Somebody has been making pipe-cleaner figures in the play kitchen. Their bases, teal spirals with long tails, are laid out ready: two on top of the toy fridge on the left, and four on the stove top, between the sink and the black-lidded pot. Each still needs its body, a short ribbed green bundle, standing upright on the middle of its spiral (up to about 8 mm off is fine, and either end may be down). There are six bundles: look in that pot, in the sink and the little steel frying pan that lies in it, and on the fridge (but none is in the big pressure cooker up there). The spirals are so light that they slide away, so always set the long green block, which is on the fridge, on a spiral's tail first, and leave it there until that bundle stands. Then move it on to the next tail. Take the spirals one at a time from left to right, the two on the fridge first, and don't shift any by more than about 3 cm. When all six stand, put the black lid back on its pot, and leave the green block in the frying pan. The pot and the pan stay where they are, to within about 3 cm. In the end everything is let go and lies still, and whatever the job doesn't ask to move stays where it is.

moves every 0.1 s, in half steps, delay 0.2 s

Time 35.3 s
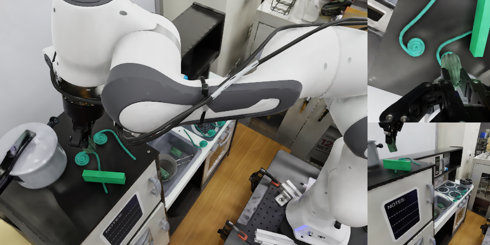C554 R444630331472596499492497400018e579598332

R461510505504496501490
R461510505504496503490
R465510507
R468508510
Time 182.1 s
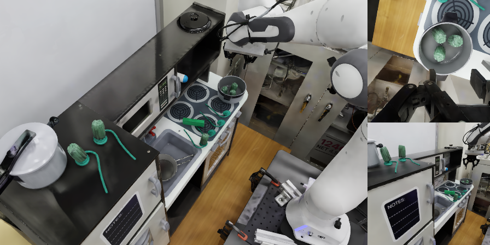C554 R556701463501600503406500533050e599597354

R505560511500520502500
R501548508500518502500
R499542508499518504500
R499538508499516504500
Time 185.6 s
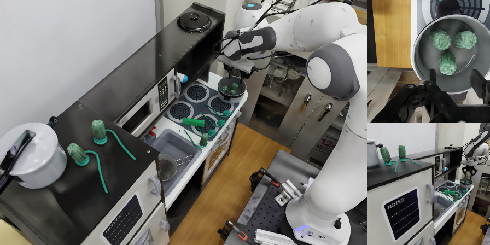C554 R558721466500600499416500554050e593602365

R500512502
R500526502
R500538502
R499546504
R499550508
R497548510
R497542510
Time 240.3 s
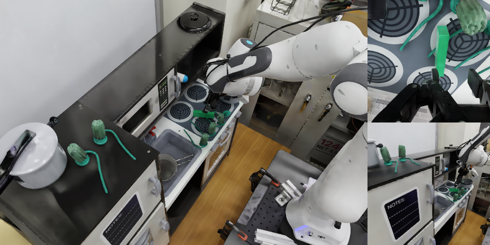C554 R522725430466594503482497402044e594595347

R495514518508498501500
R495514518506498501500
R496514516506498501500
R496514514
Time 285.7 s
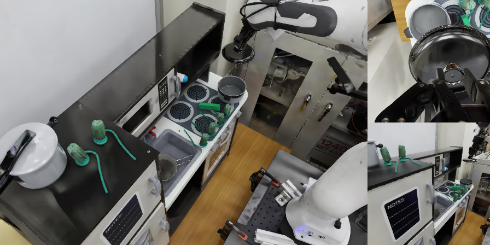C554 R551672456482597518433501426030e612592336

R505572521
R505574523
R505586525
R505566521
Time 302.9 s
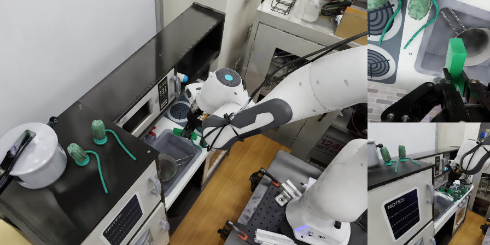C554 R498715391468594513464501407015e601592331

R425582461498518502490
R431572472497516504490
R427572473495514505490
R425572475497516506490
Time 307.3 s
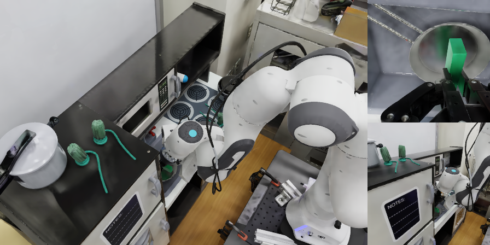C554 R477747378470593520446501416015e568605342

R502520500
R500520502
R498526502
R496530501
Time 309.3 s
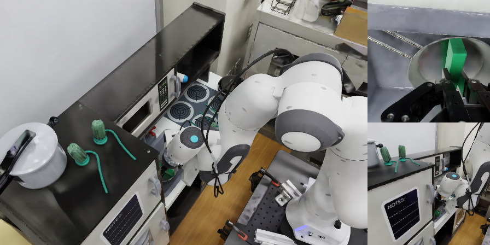C554 R478754377470593519446500416015e563609341

hold
hold
hold
R502498500498500500516
R502498500498500500516
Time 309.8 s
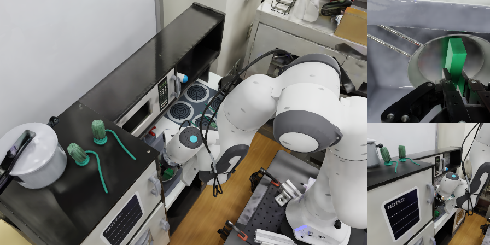C554 R478754378470593520447501416015e562609342

R502498500498500500516
R502498500498500500509
hold
hold
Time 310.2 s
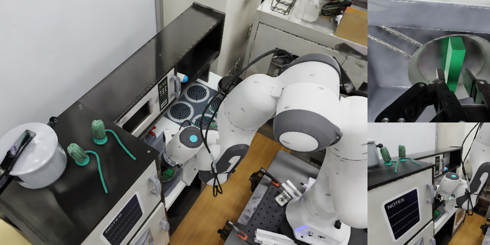C554 R478754378470593519446500416031e562609342

hold
hold
hold
hold
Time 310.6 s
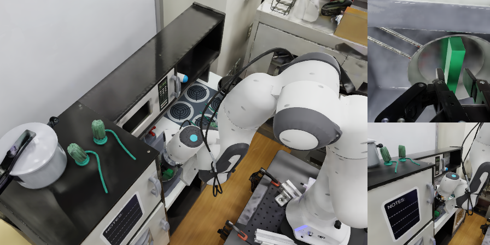C554 R478754378470594518446499416031e563609343

hold
R502488500
R504480501
R502462500
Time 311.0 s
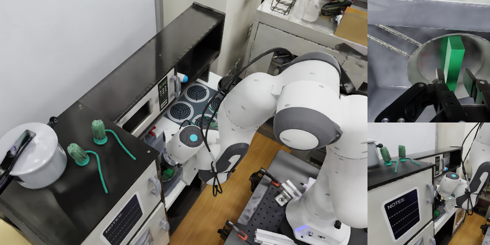C554 R478753378470593519446499416031e563608343

R504450501
R518422484500502500529
R532400470500502500529
R555386453500502500527
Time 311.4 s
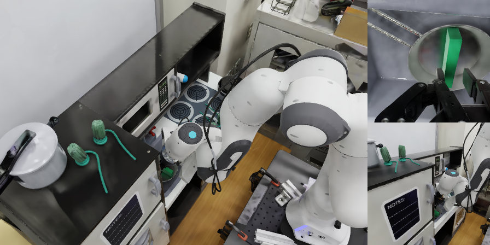C554 R476747378470593519447500415033e569605342

R574380446498502498518
R591380444498502498510
R599384445
R591382454
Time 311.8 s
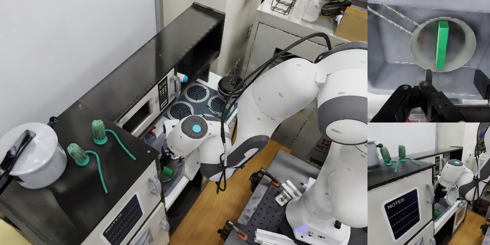C554 R482731373470593520447501415060e584597337

R581378459
R557412470
R536450475
R521486479
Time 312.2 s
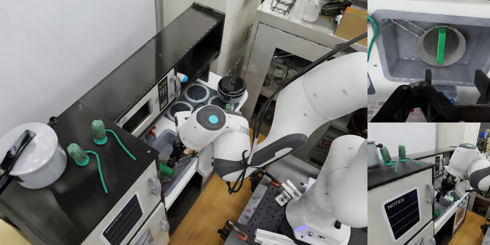C554 R492713369471593521446503416060e604592331

R513508482494500501500
R504514484494500501500
R500512486494500501500
R497506490
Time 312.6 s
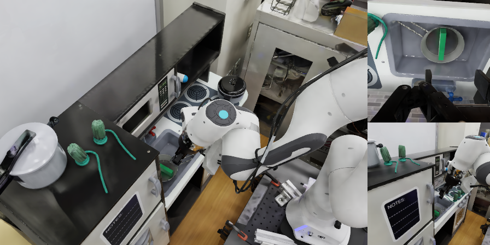C554 R495710367471593521446502416060e611591328

R495504495
R496502499
R496502501
R496502501
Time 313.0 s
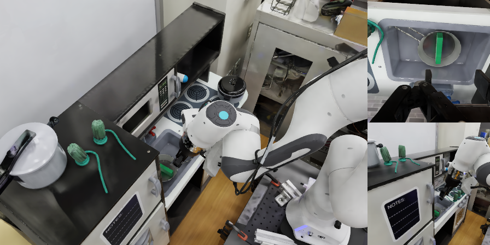C554 R495711366471594519446501416060e611591328

R496502501
hold
hold
hold
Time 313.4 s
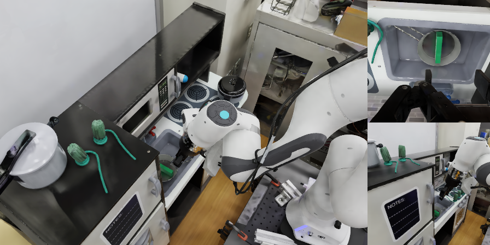C554 R495711366470594519446500416060e611591329

hold
hold
hold
hold
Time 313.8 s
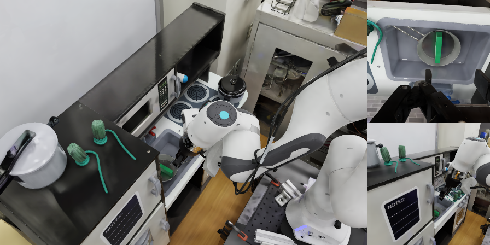C554 R495711366470594519446500416060e611591329

hold
hold
hold
hold
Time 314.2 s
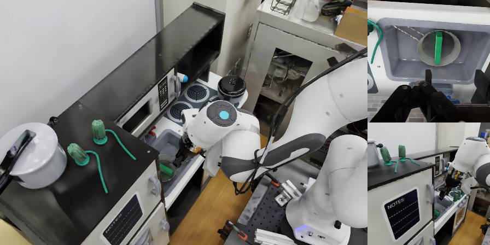C554 R495711366470594519446500416060e611591329

hold
hold
hold
hold
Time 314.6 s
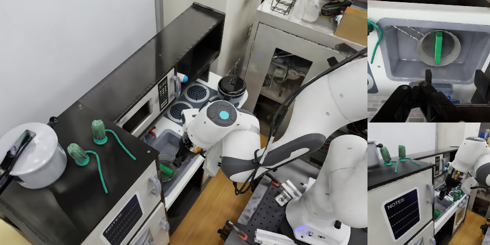C554 R495711366470594519446500416060e611591329

hold
hold
hold
hold
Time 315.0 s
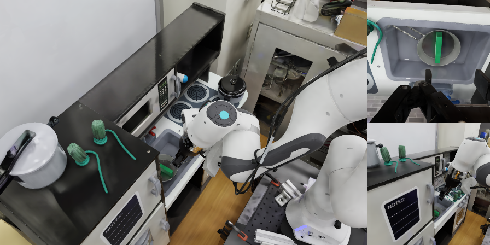C554 R494711366470594519446500416060e611591329

done
